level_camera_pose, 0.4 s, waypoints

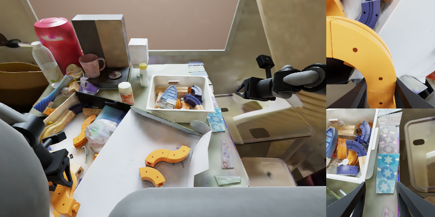R 298 384 461, -25 71 66, 96 24 10, 41. L -262 448 154, 23 96 -18, 96 -19 23, 33. Base. Camera 608, 0 71 70, 100 -1 0
R575596365475571566596524510041 L434612288523596482596481523033 B500500500

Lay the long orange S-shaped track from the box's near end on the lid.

R574596365475571566596524511042 L442612288508598482597489481028
